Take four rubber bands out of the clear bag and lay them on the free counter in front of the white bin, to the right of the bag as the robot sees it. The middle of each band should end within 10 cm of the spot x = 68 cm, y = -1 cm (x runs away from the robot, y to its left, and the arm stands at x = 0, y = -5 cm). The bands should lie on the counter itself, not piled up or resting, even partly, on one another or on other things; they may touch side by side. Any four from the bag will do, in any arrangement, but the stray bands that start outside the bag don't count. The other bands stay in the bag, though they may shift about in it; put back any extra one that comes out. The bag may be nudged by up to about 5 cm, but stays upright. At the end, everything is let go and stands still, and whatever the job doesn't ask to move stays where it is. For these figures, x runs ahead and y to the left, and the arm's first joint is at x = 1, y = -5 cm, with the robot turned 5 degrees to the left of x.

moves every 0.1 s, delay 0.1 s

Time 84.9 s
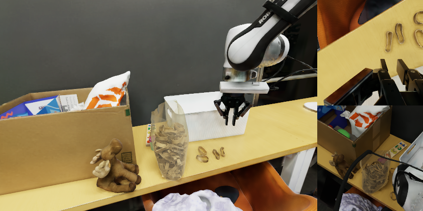C520 R571577389500600500403500523022e620449301

hold
hold
hold
hold
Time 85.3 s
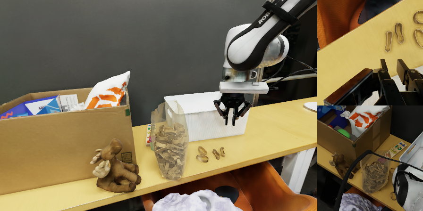C520 R571577389500600500403500523022e620449301

hold
hold
hold
hold
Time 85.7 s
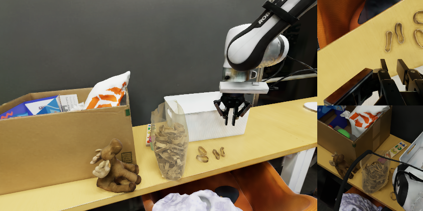C520 R571577389500600500403500523022e620449301

hold
hold
hold
hold
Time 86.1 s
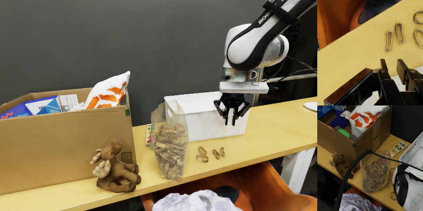C520 R571577389500600500403500523022e620449301

done
